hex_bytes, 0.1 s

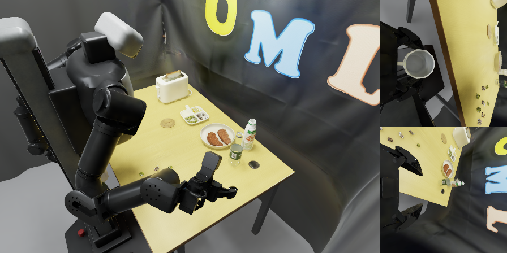R 125 723 533, 48 59 65, 82 -3 -58, 92. L -508 1048 846, 69 71 15, 22 -1 -98, 80. Camera 962, 0 65 76, 100 0 0

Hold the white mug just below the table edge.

8008008008008008000008017FD804800800800954
